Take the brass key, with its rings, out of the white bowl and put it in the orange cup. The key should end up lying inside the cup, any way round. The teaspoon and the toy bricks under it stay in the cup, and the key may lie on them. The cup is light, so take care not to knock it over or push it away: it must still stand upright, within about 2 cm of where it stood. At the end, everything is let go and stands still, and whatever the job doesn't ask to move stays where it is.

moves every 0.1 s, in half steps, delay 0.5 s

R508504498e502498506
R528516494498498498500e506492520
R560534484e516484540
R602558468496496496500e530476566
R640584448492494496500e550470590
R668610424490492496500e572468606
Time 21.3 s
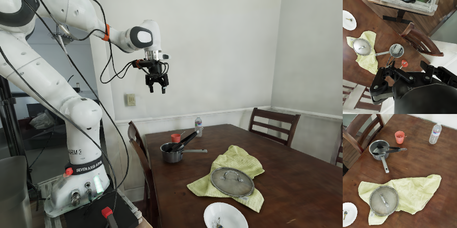C512 R478511449503599512421495561089e388443360

R684632398488488496500e598472612
R690652370488486498500e624478610
R636612404492490498500e598488578
R630620384492488500500e614496566
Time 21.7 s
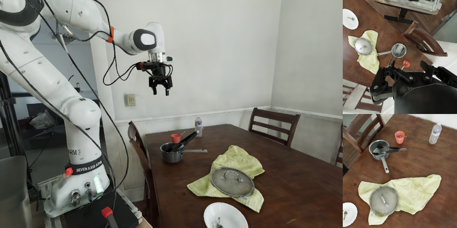C512 R486516447504599511420496560089e390441364

R626632362492486500500e630506552
R626658318492484500500e652518538
R594624358496488500500e622518524
R580638342496488502500e632528508
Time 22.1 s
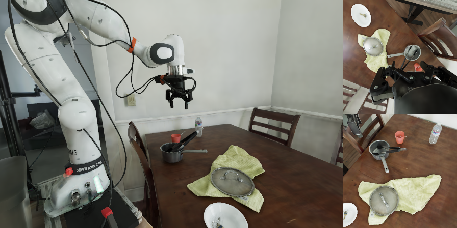C512 R513538427504600505418501557089e403437378

R564644332498488502500e634538490
R550660308498486502500e640548470
R530668300500488504500e640556450
R512660318502488504500e626560440
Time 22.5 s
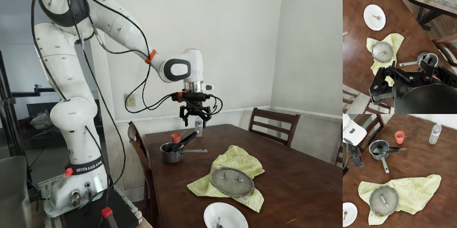C512 R528558404503600501415502553089e420438384

R502638352502488502500e604558438
R500606394504490500500e576548446
R504568436504492498500e548534462
R510532472504494496500e526520478
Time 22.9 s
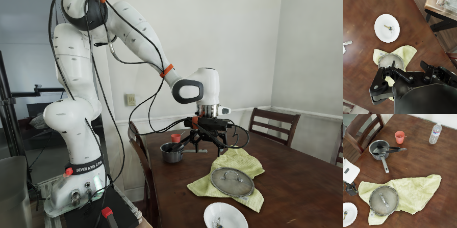C512 R533581376501600498412502548089e438443382

R516508494504496494500
R516496504502496494500
R514494504502498494500
R512496502
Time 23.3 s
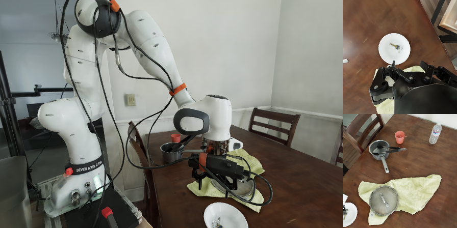C512 R530600355498600499411498545089e452450375

R510496500
R506496500
R504498498
hold
